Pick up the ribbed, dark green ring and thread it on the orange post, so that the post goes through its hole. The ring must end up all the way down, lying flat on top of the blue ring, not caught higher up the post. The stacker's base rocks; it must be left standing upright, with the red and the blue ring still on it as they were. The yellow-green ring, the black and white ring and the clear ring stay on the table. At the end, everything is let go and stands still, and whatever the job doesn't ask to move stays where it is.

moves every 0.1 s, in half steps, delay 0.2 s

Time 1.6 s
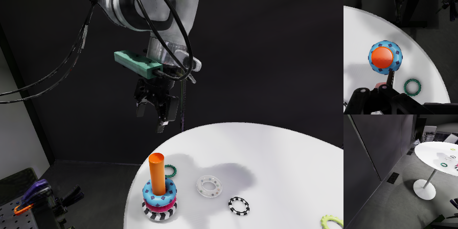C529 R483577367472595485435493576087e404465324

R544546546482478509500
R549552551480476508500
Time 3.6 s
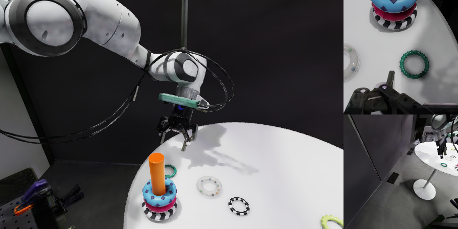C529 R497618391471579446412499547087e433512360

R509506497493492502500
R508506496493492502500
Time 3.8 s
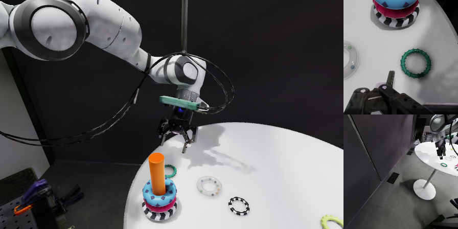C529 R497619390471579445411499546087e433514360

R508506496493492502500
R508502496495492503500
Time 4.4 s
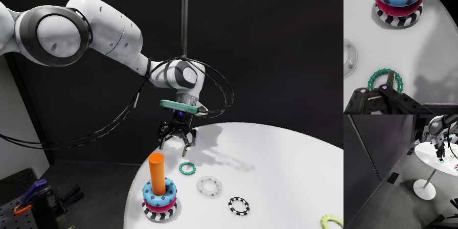C529 R497622389472577443410499544087e433517361

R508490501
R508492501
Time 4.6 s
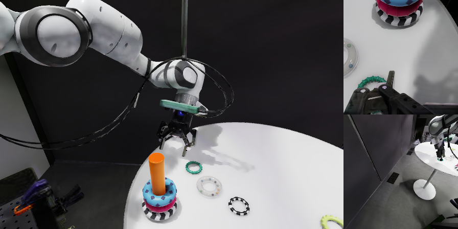C529 R497622390472577443410499543087e433517361

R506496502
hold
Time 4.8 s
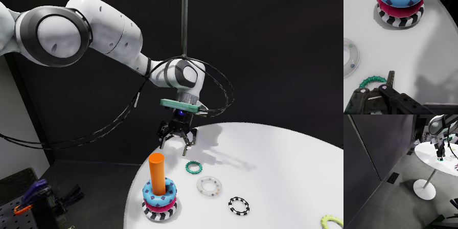C529 R498621390472577442409499542087e434517361

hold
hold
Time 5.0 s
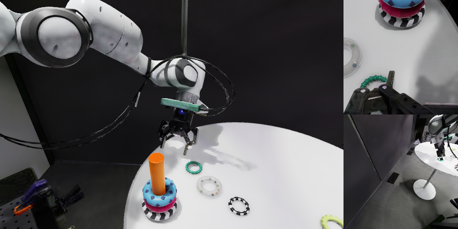C529 R498621390473577442409499542087e434517361

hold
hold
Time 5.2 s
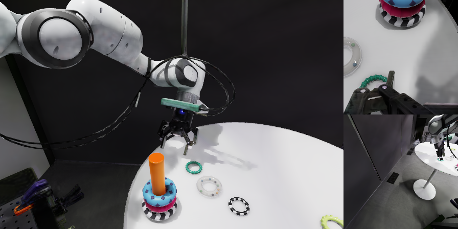C529 R499621390473577442409499542087e434518361

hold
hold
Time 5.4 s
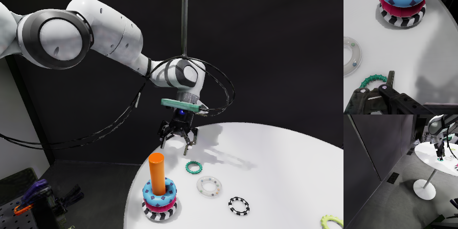C529 R499621390473577442409499542087e434518361

R508498502500492500500
R515498505500482500500
R528498511500470500500
R537500516501462498500
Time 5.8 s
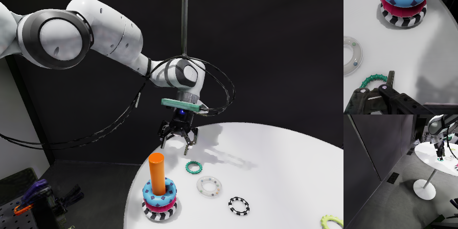C529 R499621390474576441408499539087e433518361

R545502523503456499500
R549506524503452499500
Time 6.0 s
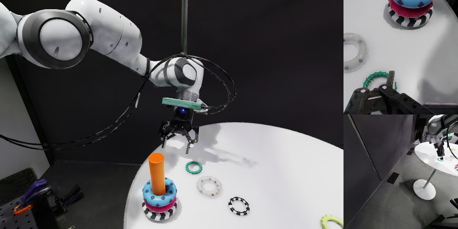C529 R501620390479576438405499531087e433518362

R553506525503452499500
R551508523504454499500
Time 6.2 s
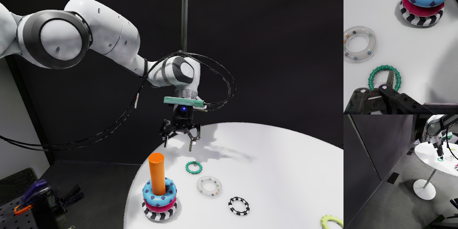C529 R504619391485575436402499522087e432518363

R539508517504466499500
R534510513504470499500
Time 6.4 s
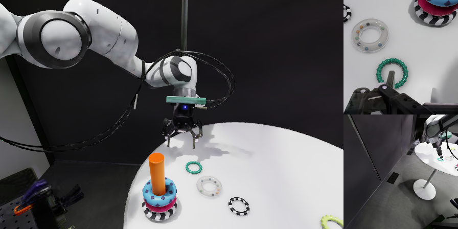C529 R508619393495575434400499507087e431519364

R529510509504474499500
R527510507504474499500
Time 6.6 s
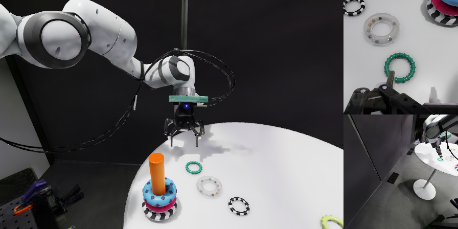C529 R511619394500576434400499499087e431519364

R522512505503476499500
R514510502503482499500
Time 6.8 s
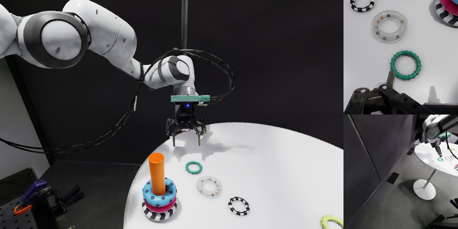C529 R513619395504576435400499493087e430519365

R511512499503482499500
R512512495504480499500
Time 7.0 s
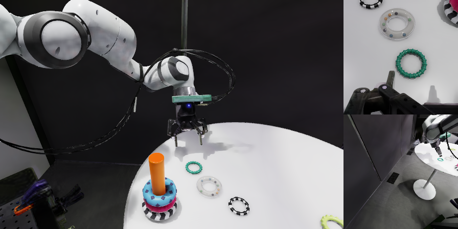C529 R515619396507576435401499488087e430519365

R511512493504480499500
R505508491504486499500
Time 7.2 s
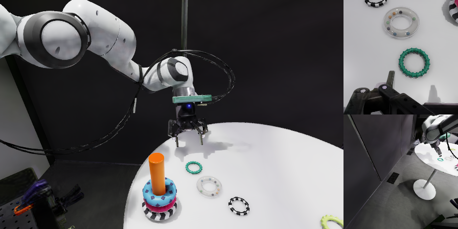C529 R516620396510576435401499484087e430519365

R499500491504492501500
R494494492
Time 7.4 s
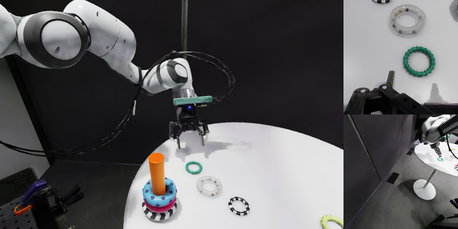C529 R517622396513576436402499480087e430519365

R494492494
R494492494
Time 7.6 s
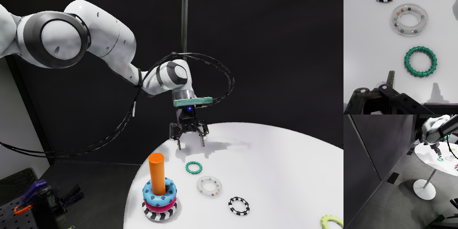C529 R517622396513575436402499479087e430519365

R494494494
R491496489
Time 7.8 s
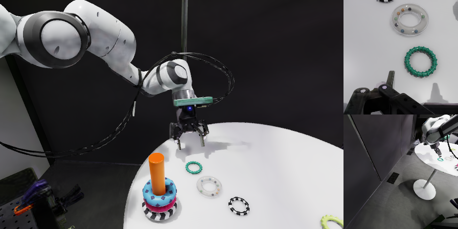C529 R518622396514576436402499478087e430518365

R488502486
R484510484
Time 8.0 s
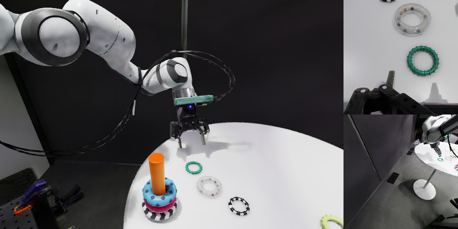C529 R518620397515577438403501478087e430516364

R487514487
R492514493
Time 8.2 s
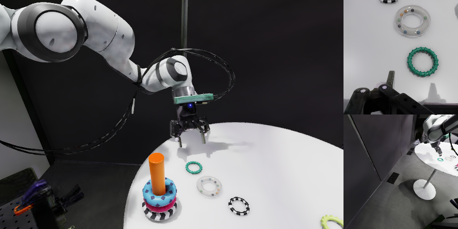C529 R518620396514577438403500478087e429515364

R496508499
hold
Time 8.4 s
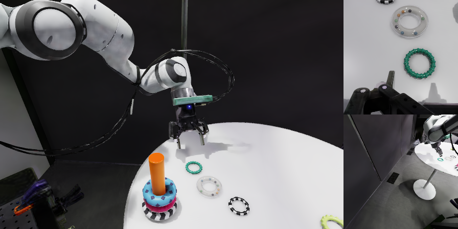C529 R516621395514577437403499477087e429514364

R503500505
R503500505
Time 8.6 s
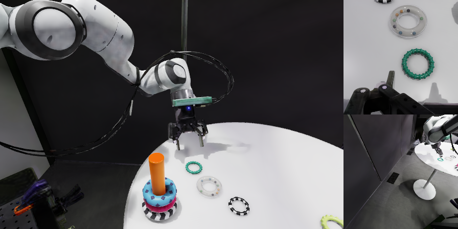C529 R516621395514576437403499477087e429514364

R503500505
R503500505
R503500505
R503500505
R501502503
hold
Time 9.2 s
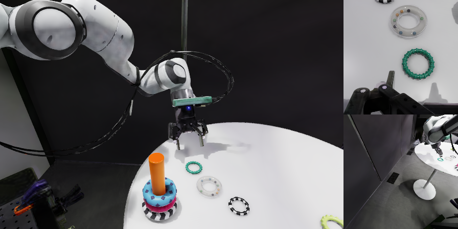C529 R516621395514577437403499477087e429514364

hold
hold
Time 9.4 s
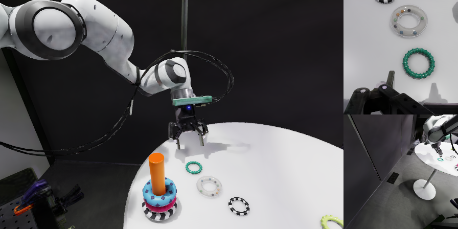C529 R516621395514577437403499478087e429514364

R503516490
R507528479
R509544467
R509554459
R507554458
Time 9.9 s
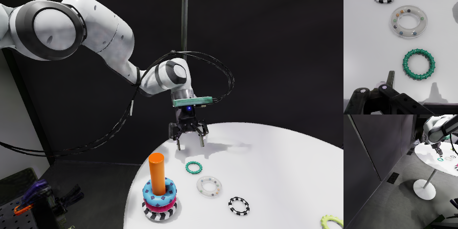C529 R517622394514576437403499478087e429515364

R504540468
R502532473
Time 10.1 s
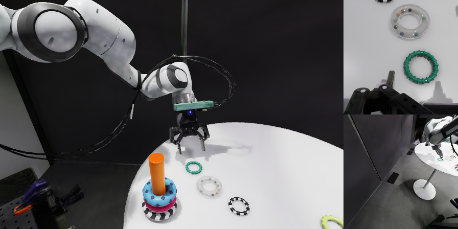C529 R518626391513576437403499478087e430516364

R503526478
R502526480
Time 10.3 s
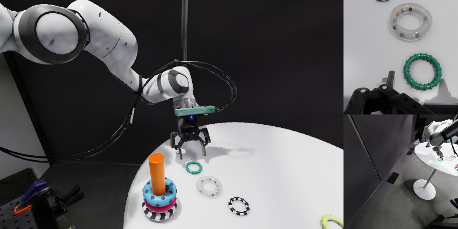C529 R518629389513577437402499478087e431516363

R502526480
R502524482
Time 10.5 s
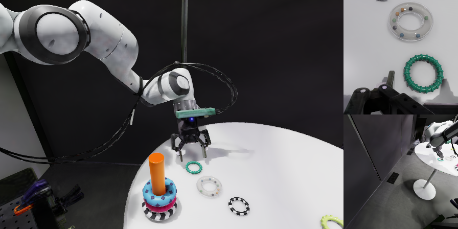C529 R518630388513577437402499478087e431517363

R502522482
R502522482
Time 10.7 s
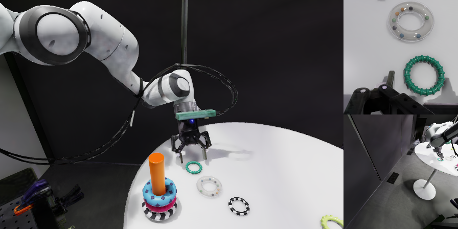C529 R519631387513577437402498478087e431517363

R502522480
R501518484
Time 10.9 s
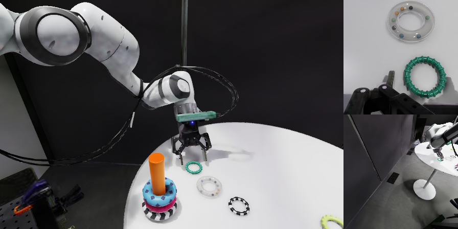C529 R519632386513577437402498478087e432517363

R502514486
R501510490
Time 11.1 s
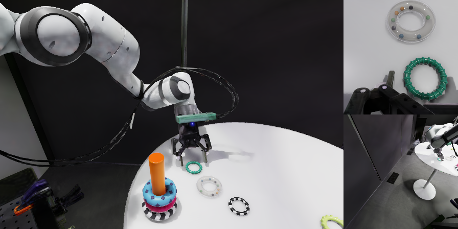C529 R519633385513577437402498478087e432517363

R501510492
R501508492
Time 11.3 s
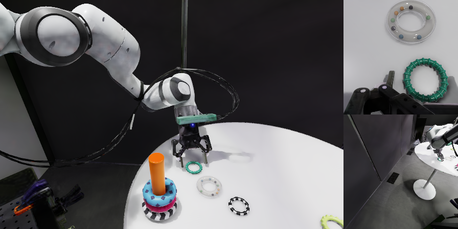C529 R519633385513577437402498478087e432517363

R501508492
R501506492
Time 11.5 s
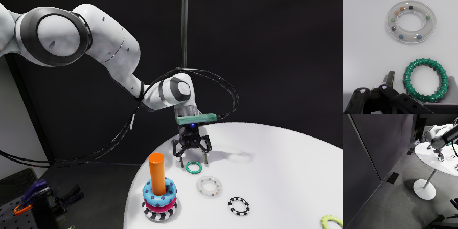C529 R519634385513577437402499478087e432517363

R500504494
hold
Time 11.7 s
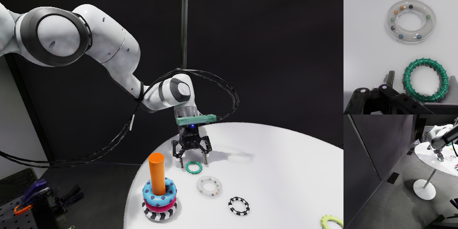C529 R519634384513577437402499478087e432517362

hold
R497496503
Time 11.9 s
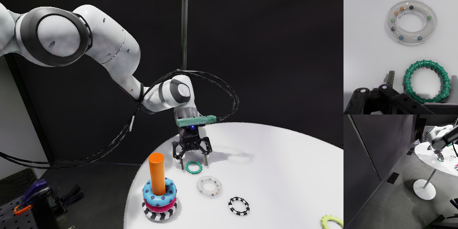C529 R519635384514577437402499478087e432517362

R499496504
R499496502
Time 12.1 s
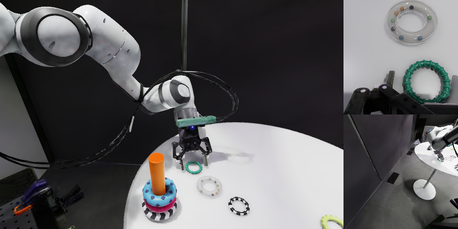C529 R519635384514576437403499478087e432517362

R500494500
R500494500
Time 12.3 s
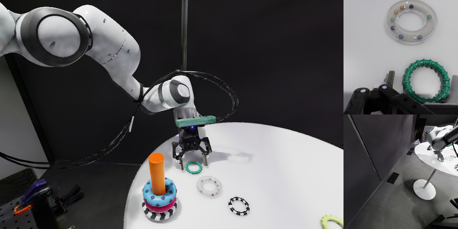C529 R519635384514577437403499478087e432517362

R500494500
hold
hold
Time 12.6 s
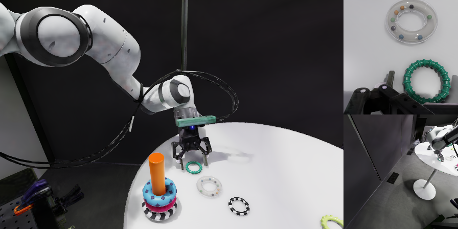C529 R519635384514577437402499478087e432517362

hold
hold
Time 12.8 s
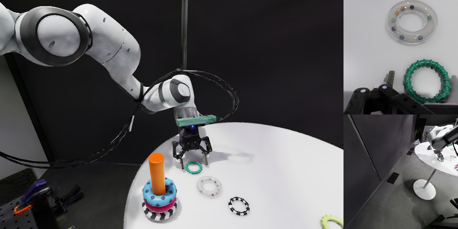C529 R519634384514577438402500478087e432517362

hold
R497500497498500499460
R499500497498500499460
